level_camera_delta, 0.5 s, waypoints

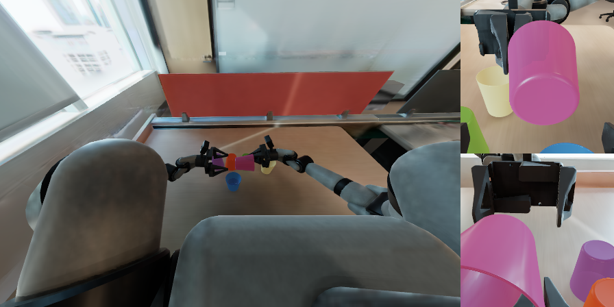R 83 458 413, -99 9 -6, -6 0 100, 5. L -22 458 385, 100 6 0, 0 -1 -100, 83. Base. Camera 628, 0 72 69, 100 0 0

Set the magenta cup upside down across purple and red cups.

R496497505500500509495 L505498497500500494501
